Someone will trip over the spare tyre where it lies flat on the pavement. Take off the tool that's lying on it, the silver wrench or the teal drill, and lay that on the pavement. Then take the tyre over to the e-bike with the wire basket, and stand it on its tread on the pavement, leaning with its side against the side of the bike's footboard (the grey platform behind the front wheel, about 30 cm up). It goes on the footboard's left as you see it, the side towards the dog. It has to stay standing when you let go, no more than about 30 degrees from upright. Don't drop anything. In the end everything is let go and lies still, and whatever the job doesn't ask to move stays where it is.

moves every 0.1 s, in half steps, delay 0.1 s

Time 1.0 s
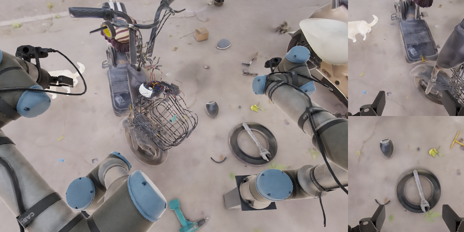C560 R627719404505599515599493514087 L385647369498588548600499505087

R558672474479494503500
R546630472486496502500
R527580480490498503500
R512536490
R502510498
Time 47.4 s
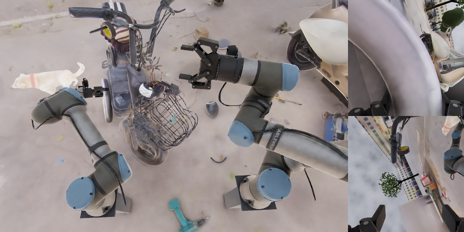C560 R500603355403503525494594466087 L371789472591529530535408482076

L498498502500500500505
hold
hold
hold
hold
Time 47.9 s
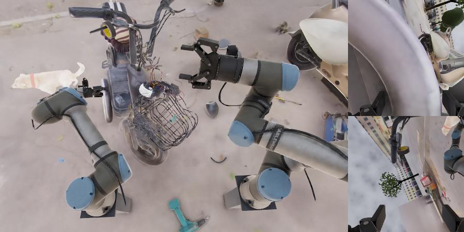C560 R500603355403503525494594466087 L370788472591529530535408482088

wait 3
L489498494
L479496491
L477494491
L464474481
L448456466
L438426439
L440414425
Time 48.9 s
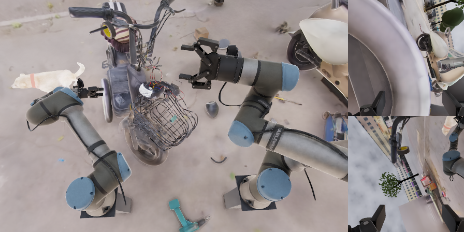C560 R500603355403503525494594466087 L361782466591528530535408482088

L465436445
L483470477
L500496500
hold
hold
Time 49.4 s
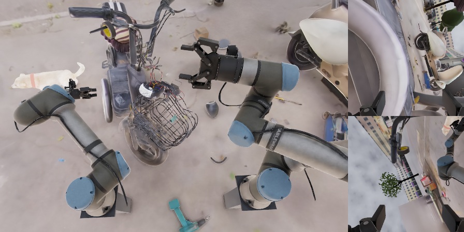C560 R500603355403503525494594466087 L357775459591528530535408482088

hold
hold
hold
hold
hold
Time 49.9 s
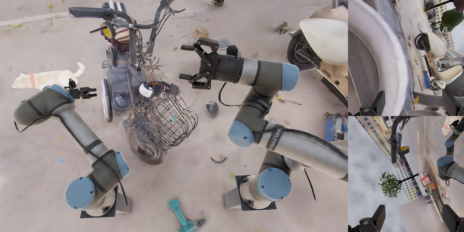C560 R500603355403503525494594466087 L357774459591528530535408482088

hold
hold
hold
hold
hold
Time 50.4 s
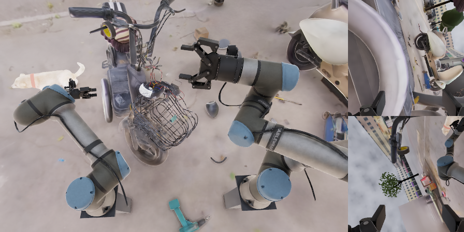C560 R500603355403503525494594466087 L357774459591528530535408482088

done
